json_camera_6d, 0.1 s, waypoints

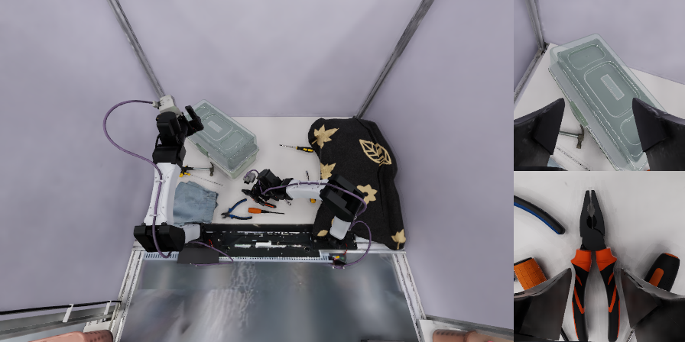R 9 123 1028, -57 15 81, 42 -79 44, 65. L -279 -200 819, -11 -72 69, 95 -28 -14, 86. Camera 982, -2 -49 -87
{"right": {"position": [0.009, 0.123, 1.028], "rotation": [-0.705, -0.591, -0.393, 0.418, -0.793, 0.442], "gripper": 0.065}, "left": {"position": [-0.279, -0.200, 0.819], "rotation": [-0.298, -0.637, -0.711, 0.948, -0.282, -0.145], "gripper": 0.086}}

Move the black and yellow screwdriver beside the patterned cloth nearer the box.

{"right": {"position": [0.014, 0.102, 1.001], "rotation": [-0.711, -0.591, -0.381, 0.422, -0.792, 0.442], "gripper": 0.064}, "left": {"position": [-0.279, -0.200, 0.819], "rotation": [-0.298, -0.637, -0.711, 0.948, -0.282, -0.145], "gripper": 0.086}}
